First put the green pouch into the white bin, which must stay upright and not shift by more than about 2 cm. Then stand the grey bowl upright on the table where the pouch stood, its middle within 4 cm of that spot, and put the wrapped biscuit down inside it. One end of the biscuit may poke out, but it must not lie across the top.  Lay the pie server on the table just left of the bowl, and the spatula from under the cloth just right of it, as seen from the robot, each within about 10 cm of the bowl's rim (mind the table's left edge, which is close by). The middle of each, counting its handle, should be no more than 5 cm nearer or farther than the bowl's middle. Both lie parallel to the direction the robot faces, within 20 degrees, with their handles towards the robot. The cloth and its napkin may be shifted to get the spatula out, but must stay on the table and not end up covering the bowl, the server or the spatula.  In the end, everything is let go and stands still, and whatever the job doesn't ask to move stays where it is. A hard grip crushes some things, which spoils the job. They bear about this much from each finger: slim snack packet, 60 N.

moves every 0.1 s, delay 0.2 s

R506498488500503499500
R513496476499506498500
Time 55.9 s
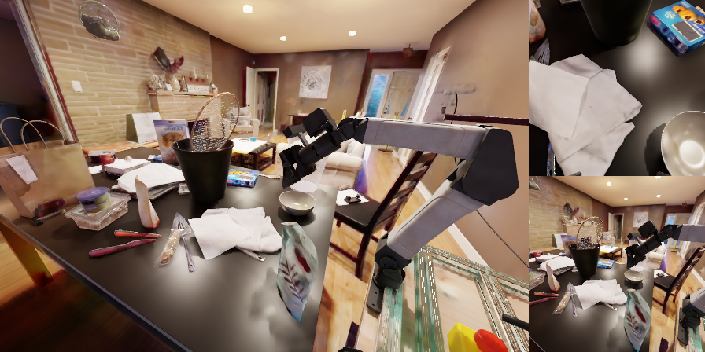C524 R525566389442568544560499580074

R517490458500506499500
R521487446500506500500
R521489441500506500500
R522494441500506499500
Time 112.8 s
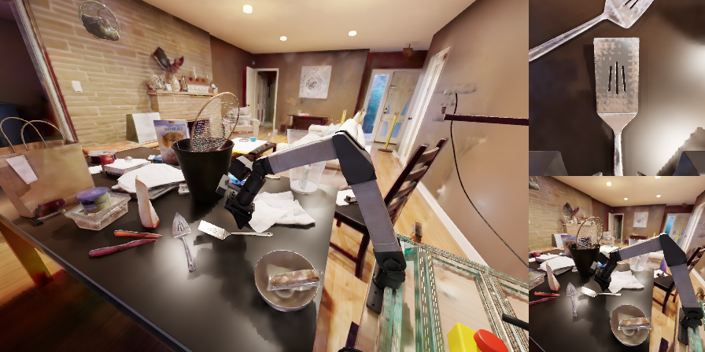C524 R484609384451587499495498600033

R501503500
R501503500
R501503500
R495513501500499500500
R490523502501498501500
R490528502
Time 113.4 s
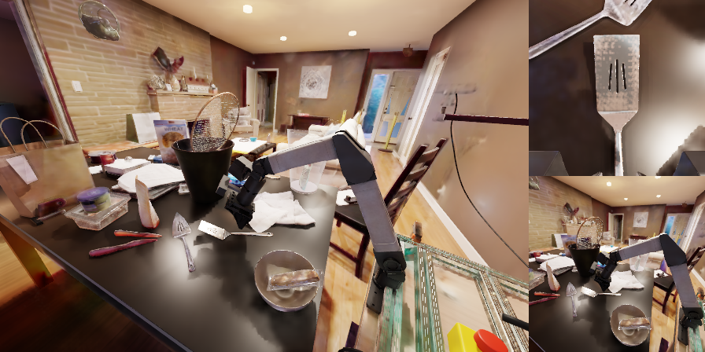C524 R485610384452588499495498600033

R491527502501498502500
R496525501
R500525500500498501500
R501520499
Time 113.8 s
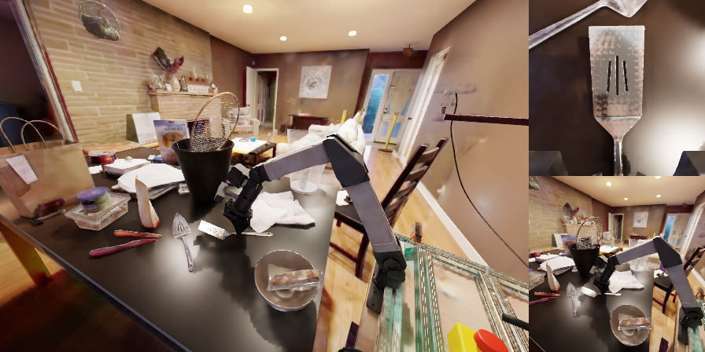C524 R483617384453588499494498600033

R500513500
R500512500
R500511500
R500511500
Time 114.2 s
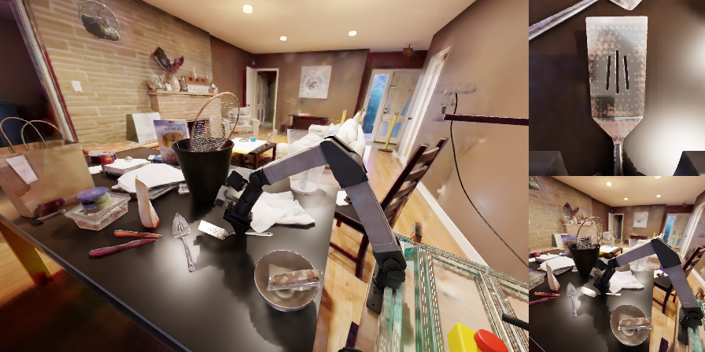C524 R483619384453588499494498600033

R500511500
R500511500
R500511500
R503512499500498499466
R506513497499498498466
R506505498499498498480
R507496498499499497492
R506486499500499498492
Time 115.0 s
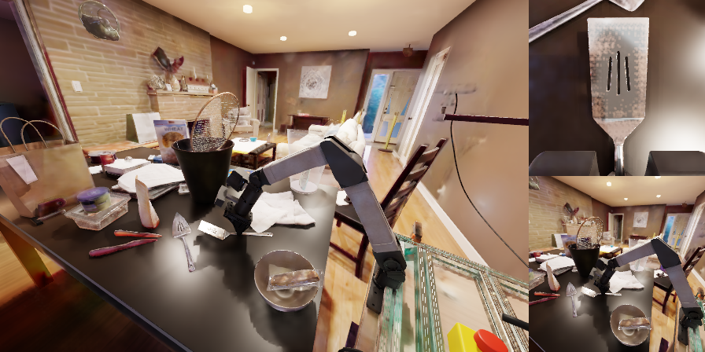C524 R483619384452588498494499600009

R505476499500499498492
R500470502501499501492
R494465504502499504492
R494471504503498505492
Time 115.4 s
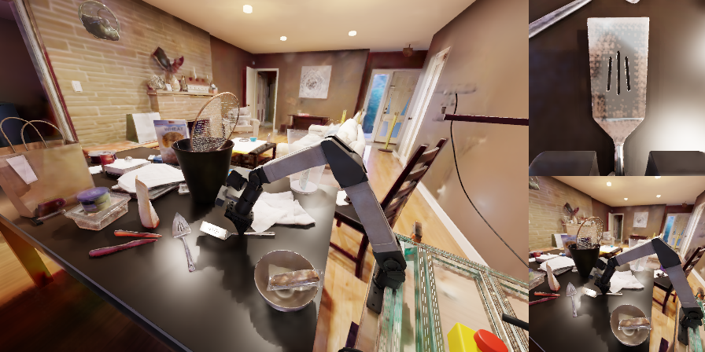C524 R485617383456590497494501600009

R496476503503499504492
R498481502502499504492
R497481502502498504492
R495480503503498505492
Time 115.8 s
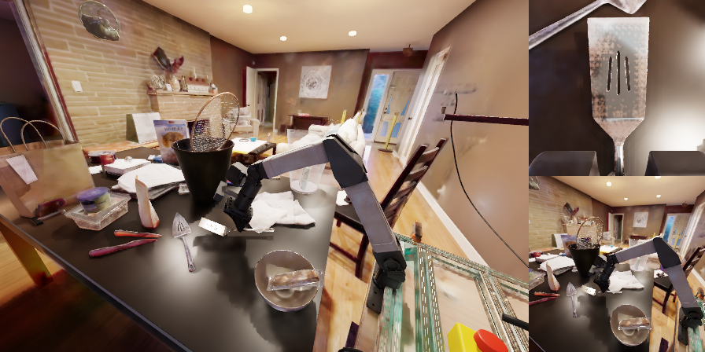C524 R484615384456590497494501600009

R495480503503498506492
R494481503503499506492
R495484503502499505492
R496492502501499503492
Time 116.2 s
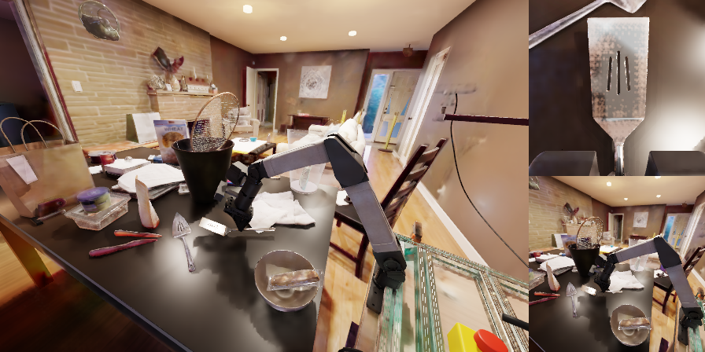C524 R484612384455589497494500600009

R497500501
R498503501
R499503500
R499503500
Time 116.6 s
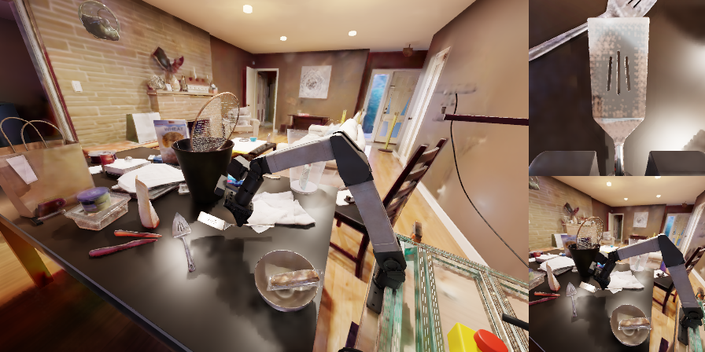C524 R483609384453588498493498600009

R499503500
R500504500
R500504500
R501504500
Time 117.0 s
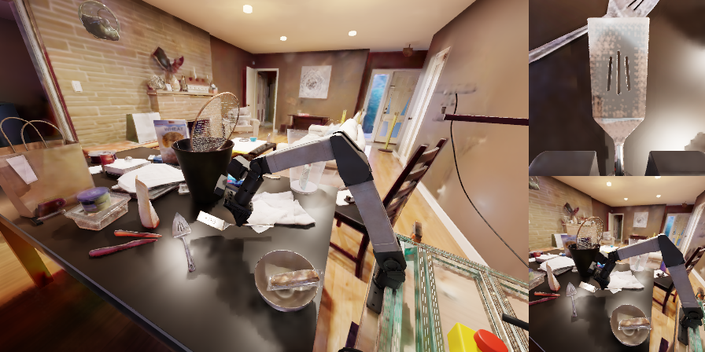C524 R483609384452588498493498600009

R501504500
R501504500
R501504500
R501504500
R501503499
R501503499
R501503500
R501503500
R501503500
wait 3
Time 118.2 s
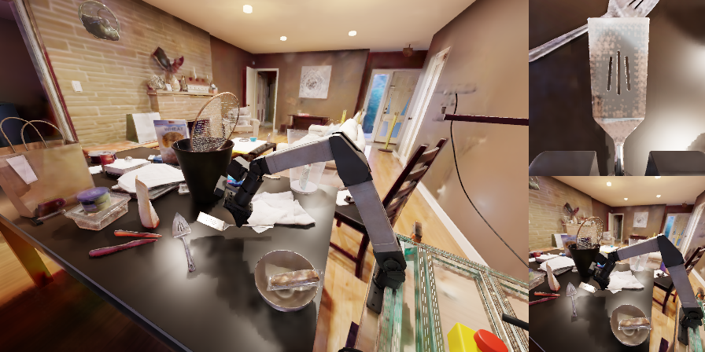C524 R483610384453588498492498600009

R509495496499506501492
R519491493498511502492
R536487487497517502492
R546477483497522503492
R544473485498526505492
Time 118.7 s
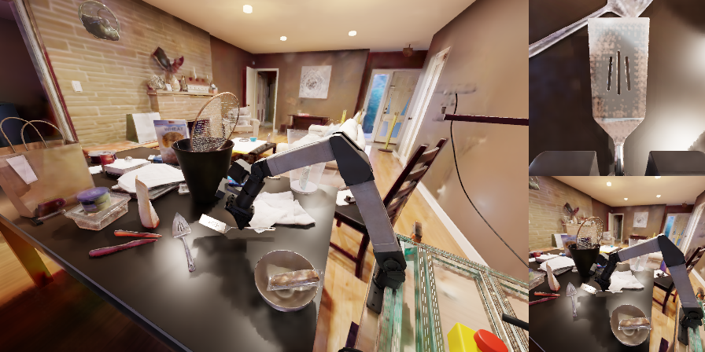C524 R489613381455589497498502600009

R539475488498528507492
R540484489498529506492
R546493487496530503492
R555496484496530502492
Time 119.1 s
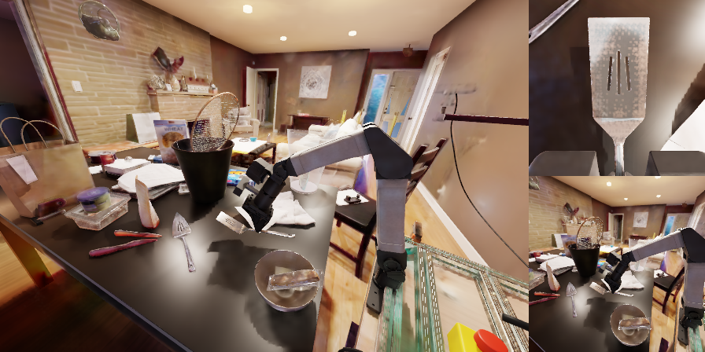C524 R504607374453588505520505598009

R560495482496529501492
R559493482497527503492
R555492484498524505492
R546501487499520504492
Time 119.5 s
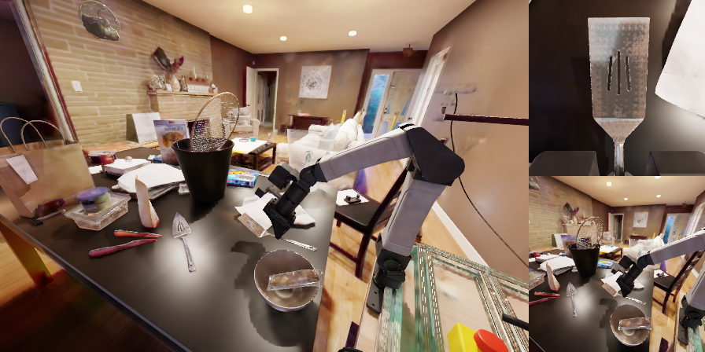C524 R520607368455588511540510591009

R538510490499515503492
R526518494499511500492
R517520498500508499492
R506516502501506501492
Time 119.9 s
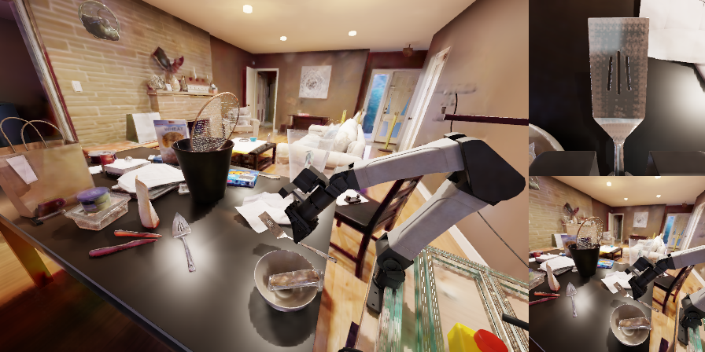C524 R534608362454587516554513583009

R501511504502505502492
R499510505502504503492
R500511504502504502492
R503514503501503500492
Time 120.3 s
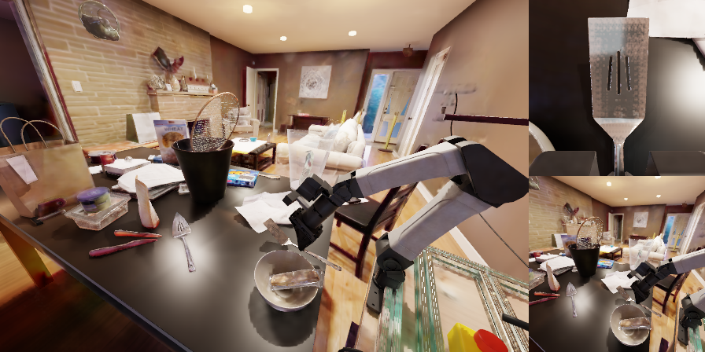C524 R536612362454587517556513582009

R505516502500503499492
R505512502500503499520
R504507502501503500520
R503503502501503500519
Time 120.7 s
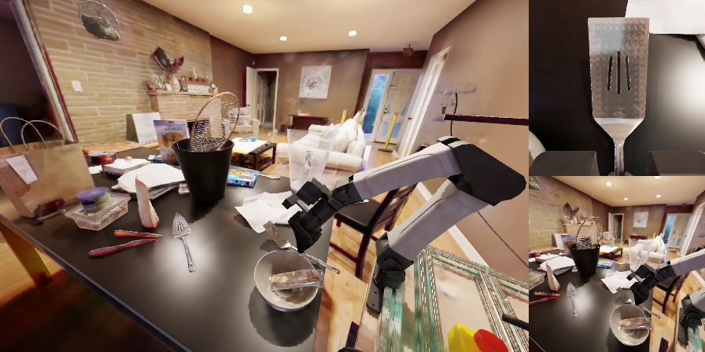C524 R536616362455588517556513582009

R504503502501503500500
R506504501500503499500
R506504500500503499500
R506504500500503498500
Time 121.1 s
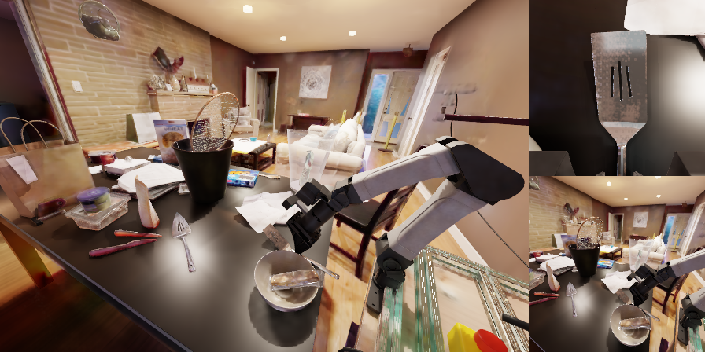C524 R535616362453587518556513582028

R505502500
R503500501
R502500500
hold
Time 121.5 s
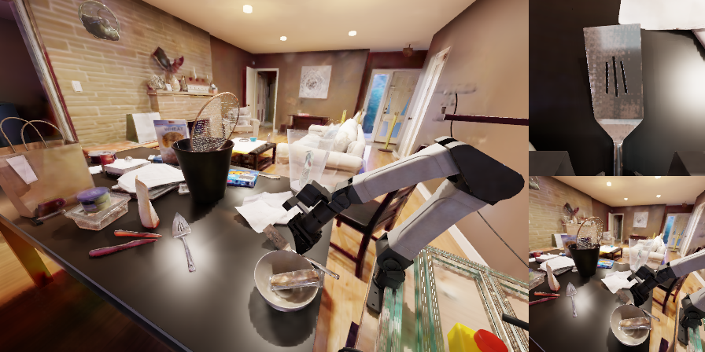C524 R536617363455587519558512580028

hold
hold
hold
hold
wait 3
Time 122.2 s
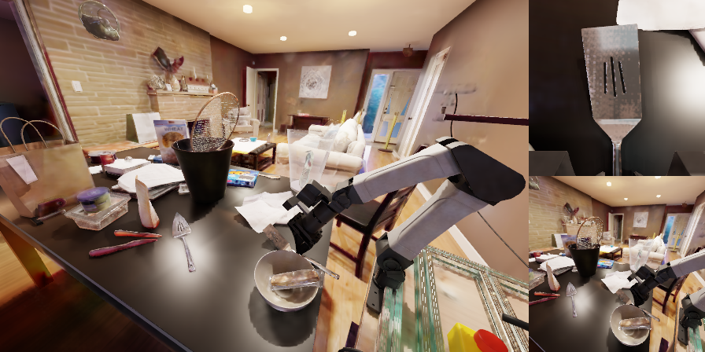C524 R536617363455587519559512580028

hold
hold
R507491496498500497500
R514483493497500494500
R508464498499502496500
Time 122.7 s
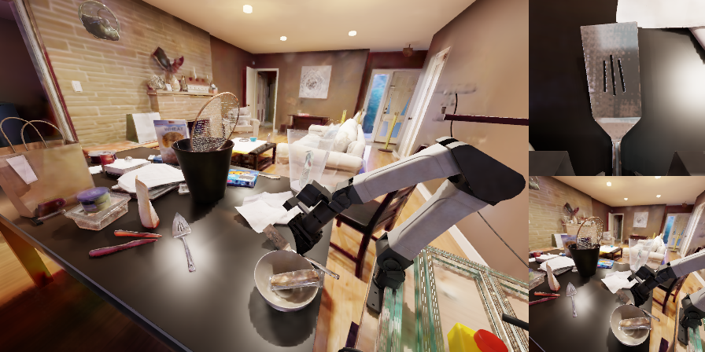C524 R537617362456588519559512580028

R497448505501504501500
R475439510505506506500
R461438511508507508500
R446453507509507508500
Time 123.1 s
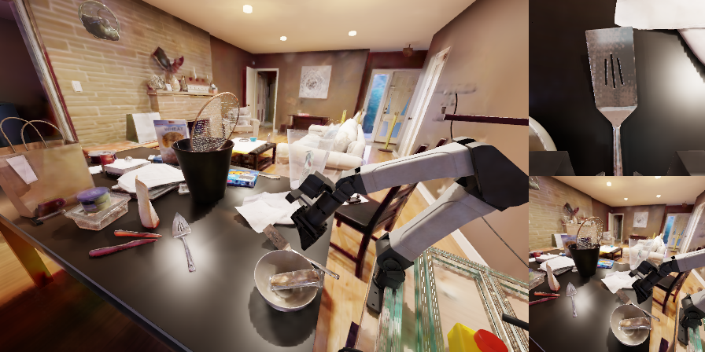C524 R538607362458589520561511579028

R435467503509506507500
R431487502509508506500
R427494503510509507500
R423495505512510509500
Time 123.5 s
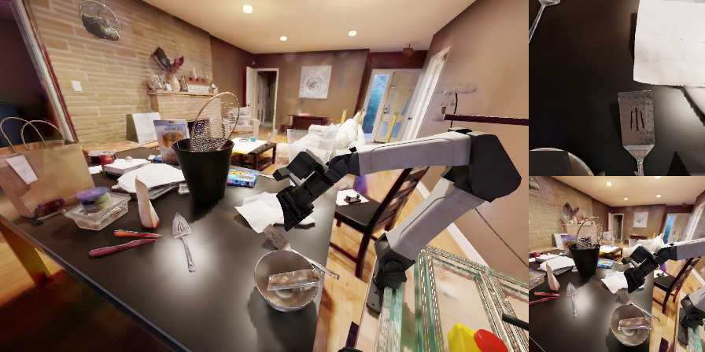C524 R520593363453583529563508578028

R420493506513509511500
R417491506513509512500
R417491506513509512500
R417492505512509512505
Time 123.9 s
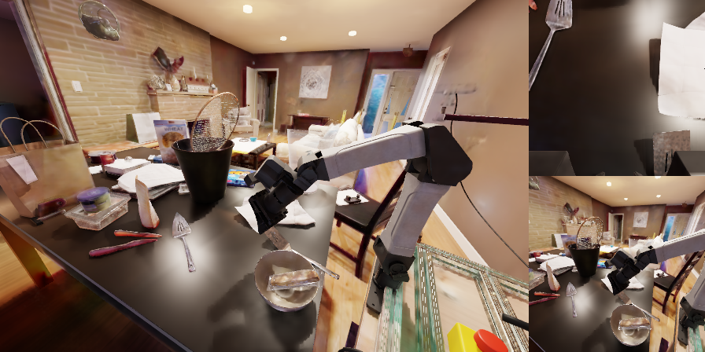C524 R502595362453579539566502575028

R418493503512509512505
R419497501511508512500
R420500500511507512500
R430507499509506510500
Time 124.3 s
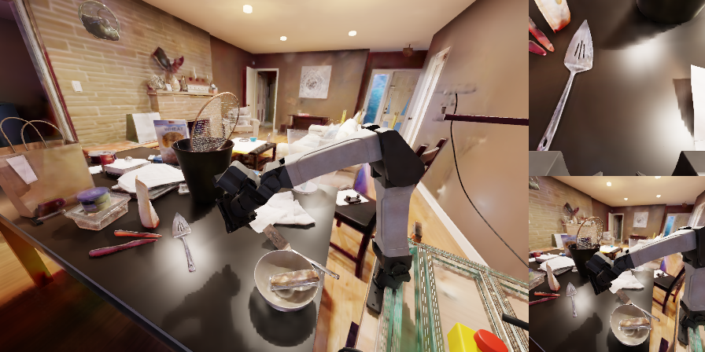C524 R474595363450569552572499570032

R439513499508505509500
R450521499506504507500
R455527499505503506500
R461528497504502505500
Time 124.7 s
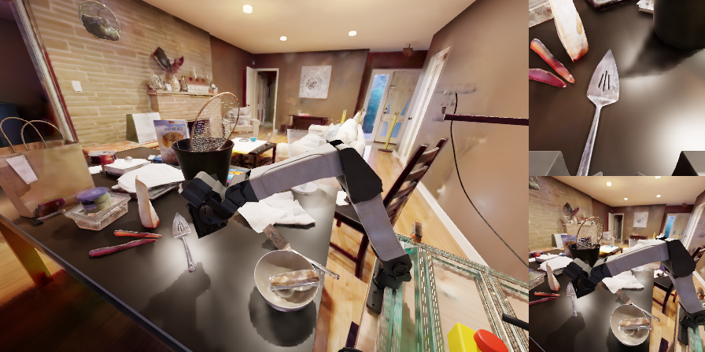C524 R456600363448561560575498567032

R466527496503502504500
R475516495502501504500
R482505495502501505500
R487498496501500505500
